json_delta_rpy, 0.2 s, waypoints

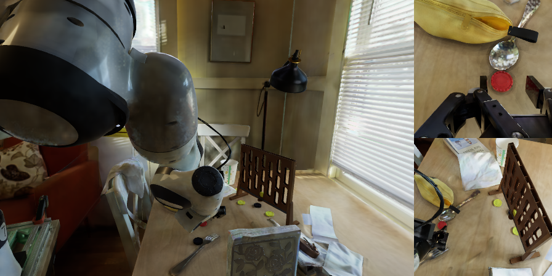R 534 147 40, 25 67 -70, 94 -35 0, 51. Camera 258 -513 488, 39 89 -23, 92 -39 2

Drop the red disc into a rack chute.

{"arm": {"position": {"x": 3.2, "y": 8.4, "z": -10.3}, "rotation": {"roll": -0.3, "pitch": 0.1, "yaw": 0.2}}}
